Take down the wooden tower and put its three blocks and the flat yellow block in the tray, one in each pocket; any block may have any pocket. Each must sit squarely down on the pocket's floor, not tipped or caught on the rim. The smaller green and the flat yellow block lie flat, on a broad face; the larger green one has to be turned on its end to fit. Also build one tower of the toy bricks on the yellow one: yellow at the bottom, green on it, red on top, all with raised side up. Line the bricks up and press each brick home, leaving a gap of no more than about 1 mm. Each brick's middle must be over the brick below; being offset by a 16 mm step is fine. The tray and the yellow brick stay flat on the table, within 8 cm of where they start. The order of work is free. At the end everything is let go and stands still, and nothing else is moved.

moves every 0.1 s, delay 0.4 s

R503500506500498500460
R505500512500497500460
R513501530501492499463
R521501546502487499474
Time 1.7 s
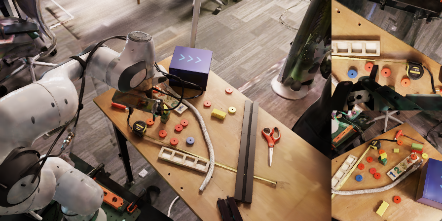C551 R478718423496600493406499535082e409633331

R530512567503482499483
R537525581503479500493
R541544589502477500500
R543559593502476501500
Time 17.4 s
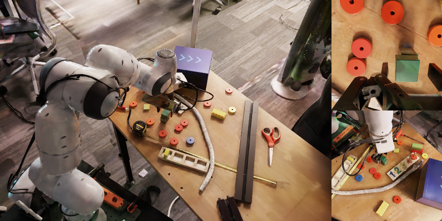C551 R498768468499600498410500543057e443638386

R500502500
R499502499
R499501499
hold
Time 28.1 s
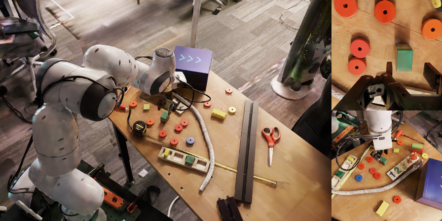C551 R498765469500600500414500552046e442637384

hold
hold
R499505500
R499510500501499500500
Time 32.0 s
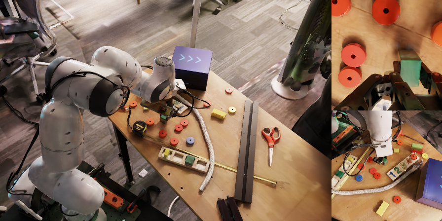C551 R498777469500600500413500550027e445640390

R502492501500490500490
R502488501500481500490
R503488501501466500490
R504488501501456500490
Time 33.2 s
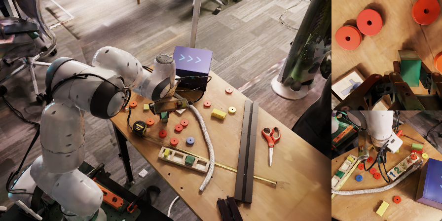C551 R497775468499600498404499473027e447640388

R504504502501483500490
R504504502502491500490
R505503503502495500490
R505502504502497500490
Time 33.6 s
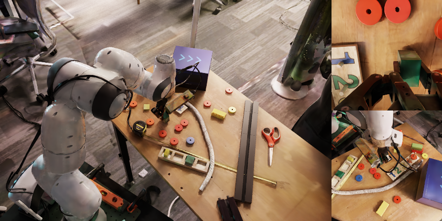C551 R497775468500600499427499432027e448640387

R505502504502497500490
R505502504502498500490
R505502505502498499490
R505502505
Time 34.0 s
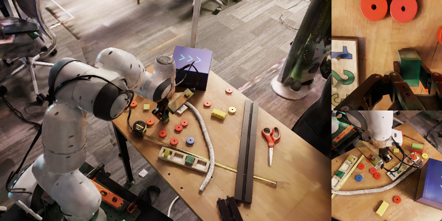C551 R497776468499600498434498425027e448640388

R505501505502499499522
R505501505502499499522
R505501505503499499522
R505501505502499499513
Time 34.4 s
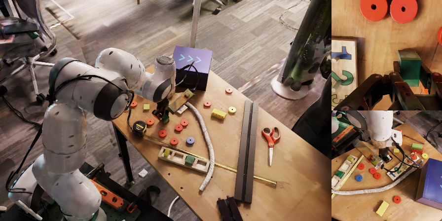C551 R497776468499600498434498425027e449640388

R503501504
R501501503
R500501502
hold
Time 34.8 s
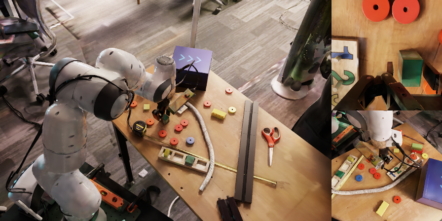C551 R497776468500600499435499424047e449640388

hold
hold
hold
hold
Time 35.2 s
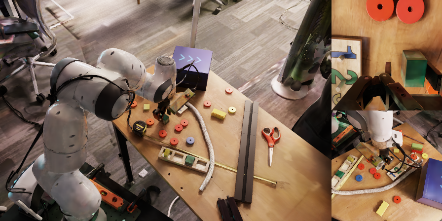C551 R498777469500600499435500424049e449640388

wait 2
R500499499503500504500
R500499499507500508500
R500499500514501517500
R501499499520501523500
R501499498523501527500
R500499496524501529500
R497498498525500530500
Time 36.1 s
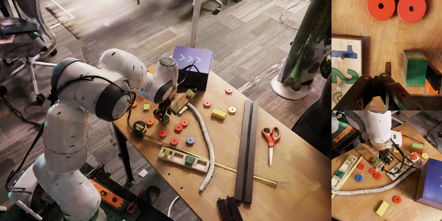C551 R498776469494600505436500424049e452641387

R496496504526500531500
R496495508523500526500
R497496510519500521500
R495496511512499514500
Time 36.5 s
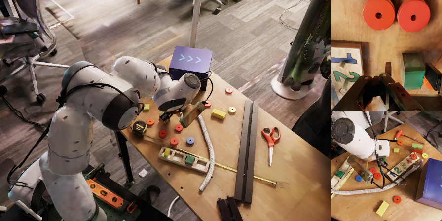C551 R499777467468590528434500425049e459642382

R493495511507499509500
R492494511504499505500
R492493509503500503500
R493493507503500503500
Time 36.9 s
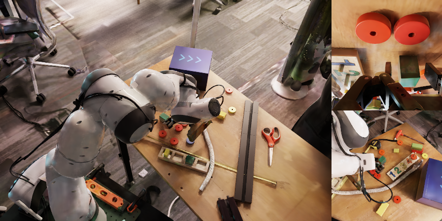C551 R500777466450575544434500425049e468646378

R494494505502500503500
R496495502
R498497501
hold
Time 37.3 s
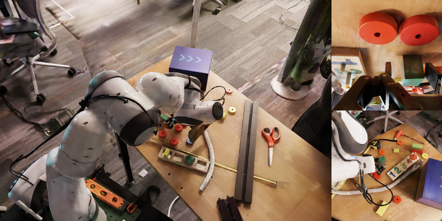C551 R500776468448572545434500425049e470648378

hold
hold
hold
R500500498
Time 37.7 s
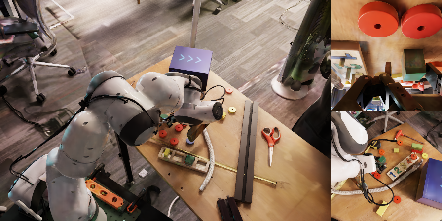C551 R499775469446571546434500424049e470648378

R499500497
R499500496
R498500495
R497500495
R496500494
R496500495500500500460
R496500495500500500460
R496500495500500499460
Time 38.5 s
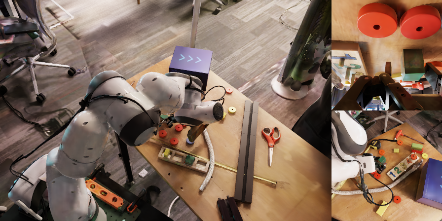C551 R499775469446570546435500424049e470648378

R496500495499500499465
R496500495499500499473
R497500495499500499473
R497500495499500499473
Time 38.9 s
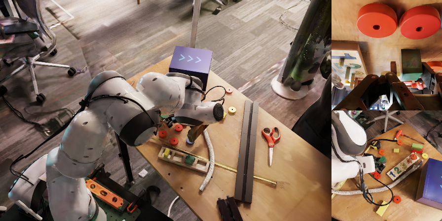C551 R499775468446570547435500424031e470648378

R499500496
R500500498
R502500499
R503501501
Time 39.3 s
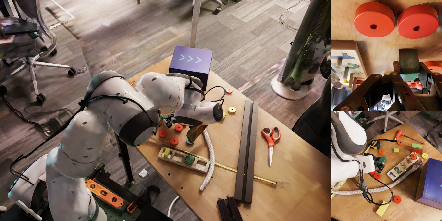C551 R498775468446570546435500424027e470648378

R503501501
R502501501
hold
hold
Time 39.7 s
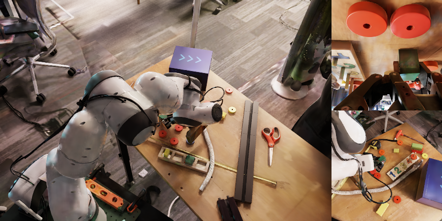C551 R497775467446571546435500424027e469647378

R501493501
R501486501
R501466498499500499490
R500448495497499498490
R500442487493498494490
R500443478489496490490
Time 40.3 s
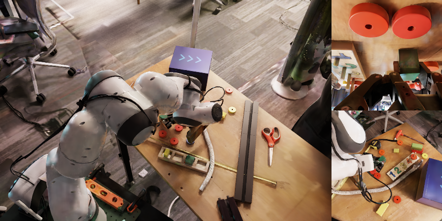C551 R498775467447571546435500424027e468646377

R499461468485495485490
R498478462482494482490
R498491460481494480490
R501499460481494478490
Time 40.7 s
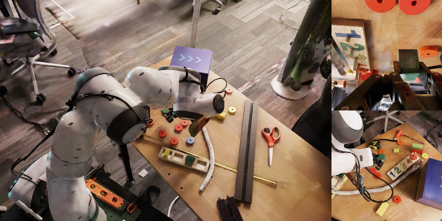C551 R501761466451576544436503423027e460641375

R504501461482495477490
R505501461482495476490
R506500461483495475490
R506499461484495475490
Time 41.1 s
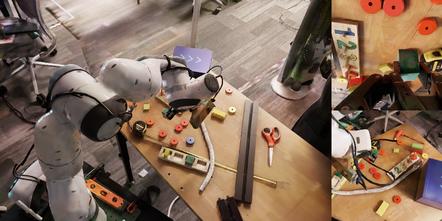C551 R502755455465590526443502418027e448634371

R506498462485495474490
R506497462486495474490
R506497463487494474490
R506497464487494473490
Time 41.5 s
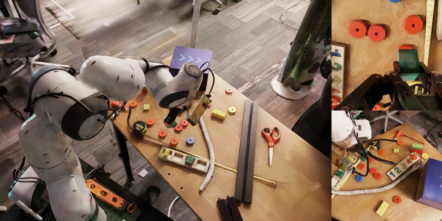C551 R504756446484598510449500414027e439632369

R506496465488494473490
R507496465489494472490
R507501466490495473490
R508507467491495474490
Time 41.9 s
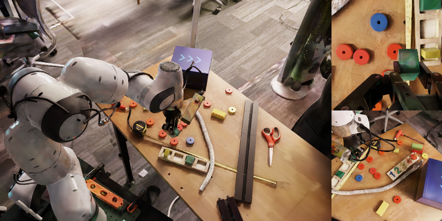C551 R507756434510599494455499411027e429630366

R507521473494496479490
R506534480496497483490
R504534490499499489490
R503532500501500495490
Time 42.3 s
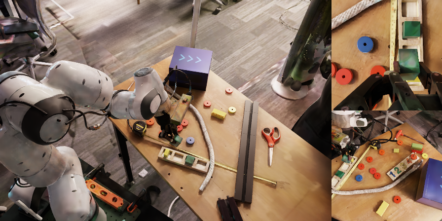C551 R509757424537592483462498407027e421629364

R503521508503501499490
R504511512503501500490
R506504513504501500490
R507500514503501499490
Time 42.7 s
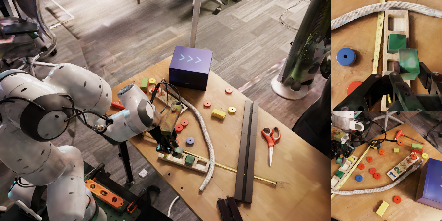C551 R510765415553582478466497406027e421629366

R507499513503501499490
R507500513503501499490
R506501510
R504502506
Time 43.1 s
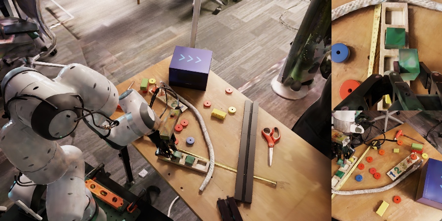C551 R509769414553582478466497406027e426630368

R502502503
hold
hold
hold
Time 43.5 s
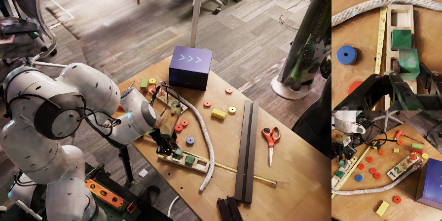C551 R510768417554582480465500406027e427630368

R499498499
R499498498
R500498498
R500498498
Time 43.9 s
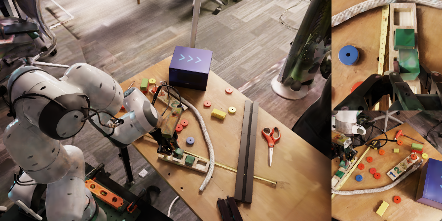C551 R511769418553582480465500406027e429630368

R500498498
R500498498
R500498498
R500501498
R500504498
R499507498
R499510498
R498511498
R498512499
R498510499
R499508500
R500507500
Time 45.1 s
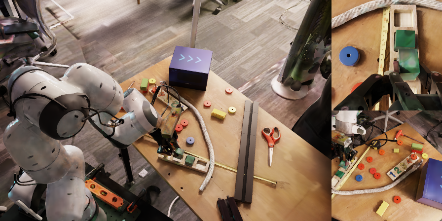C551 R511769417555581480466500406027e429630368

R500506500
R500506500
R500505501
R501503502
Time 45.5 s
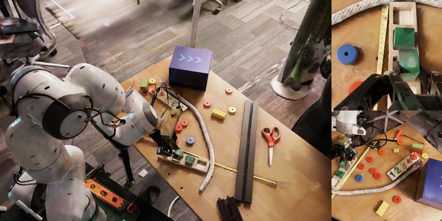C551 R510771417554582480466500406027e431630369

R501501502
R501501502
hold
hold
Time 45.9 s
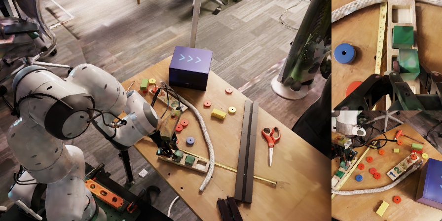C551 R510772417554582480465500406027e432630369

hold
hold
hold
R501500499
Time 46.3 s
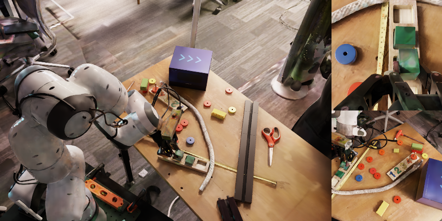C551 R511772417554582480465500406027e433630369

R504500498
R507501497
R509501496
R507500498
R505499499500500499490
R503499500499500496490
R502499500498500493490
R500499501497500491490
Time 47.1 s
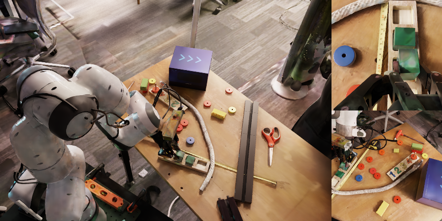C551 R512773416553582480465499406027e434631369

R497500502496500489490
R496499503496500489490
R496500504497500489490
R498499503498500493490
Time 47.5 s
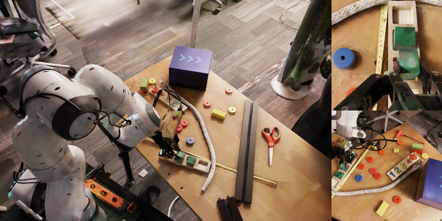C551 R512773416556580479465500406027e436631369

R499499502499500496490
R501498501
R501497501
R501497500
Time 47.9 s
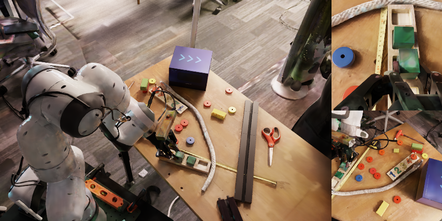C551 R511774416564573476465500406027e437631371

R501497500
R500497500
R500498500
R501498499
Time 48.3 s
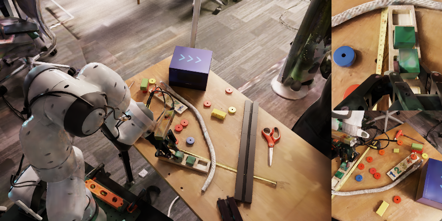C551 R511774417565572476465500406027e438632371

R501499498
R501499498
hold
hold
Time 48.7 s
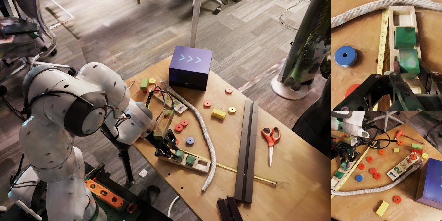C551 R511774417566571476465500406027e438632371

hold
hold
R500500500
R500501500
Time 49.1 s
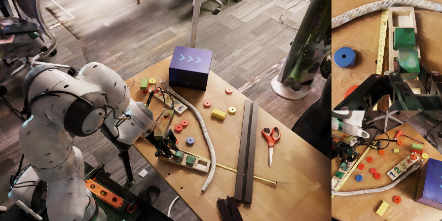C551 R511774417566571475465500406027e438632371

R500502500
R500502500
R500503500
R499503500
R499503500500500500514
R499503500500500500513
R499503500500500500513
R499503499500501500506
R499503499
R499503499
R499503500
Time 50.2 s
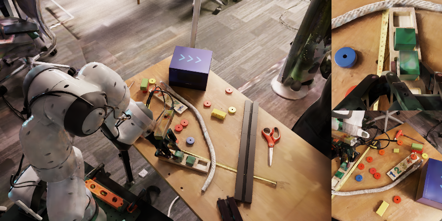C551 R511774417566571476465500406037e438632371

hold
hold
hold
R501499501
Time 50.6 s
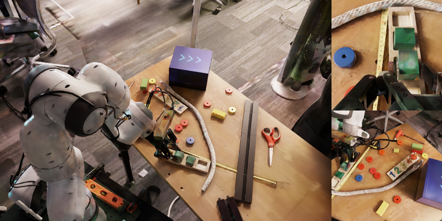C551 R511774417566571475465500406040e439632371

R501492501
R501485501
R499469504500499501500
R496455507500498502500
R490454520502496506514
R484459530504494508514
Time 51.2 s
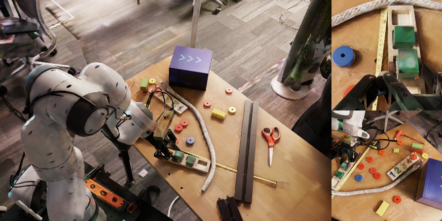C551 R511774417566571475464500407040e438632371

R474472545506491513510
R468484557507489517500
R464492567507488521500
R464496573506488524500
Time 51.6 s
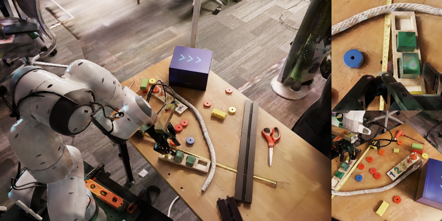C551 R510766421563574475464499407048e430630370

R463499577506488526500
R463502581506488527500
R464505581505488527500
R464505581503488528500
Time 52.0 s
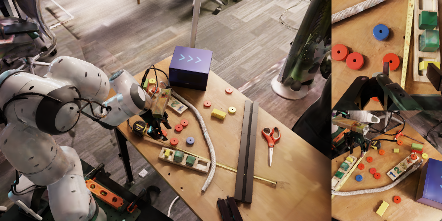C551 R500761437552584485473499404054e424630369

R465507578502488527500
R465508577502489526500
R471512566502491523500
R475515555501492520500
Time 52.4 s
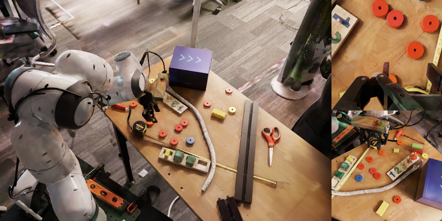C551 R488760460531595495484500401054e431631373

R484514538501494514500
R490511525501496510500
R494504515501497506500
R496498510501498504500
